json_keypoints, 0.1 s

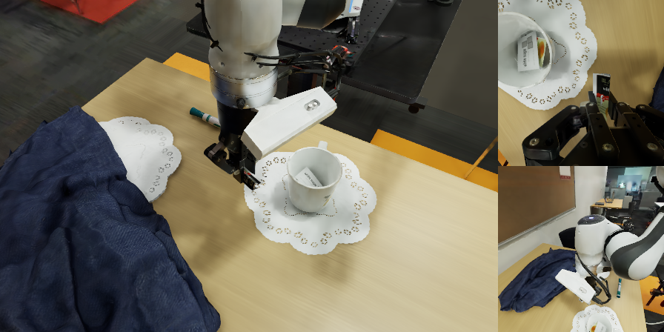R 575 91 110, 2 0 -100, 94 -35 1, 19. Camera 942 304 619, -57 -31 -76, -48 88 0
{"arm": {"points": [572.8, 91.1, 229.6, 556.2, 98.1, 109.3, 593.2, 84.4, 109.9]}}

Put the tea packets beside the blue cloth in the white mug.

{"arm": {"points": [534.4, 126.9, 270.4, 514.8, 133.1, 150.6, 552.3, 119.3, 150.3]}}
